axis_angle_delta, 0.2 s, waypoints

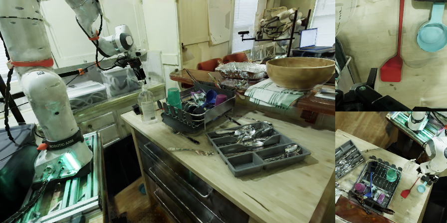R 422 371 213, 18 0 -98, -9 100 -2, 85. Camera 203 -671 490, 30 85 -43, 92 -38 -10

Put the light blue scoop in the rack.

position: -1.5 3.5 -2.6; rotation: 0.24 -0.50 -0.83 3.0; gripper: 8.1
